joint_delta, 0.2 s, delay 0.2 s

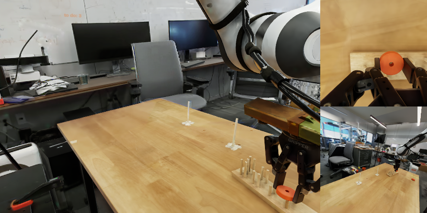R joints -19 41 1 -99 -1 132 -8, 596 -192 56, -14 5 -99, 16 99 3, 36. Camera 210 -357 357, 50 81 -31, 84 -54 -7

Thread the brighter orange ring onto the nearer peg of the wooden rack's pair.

R502510498502498520504464
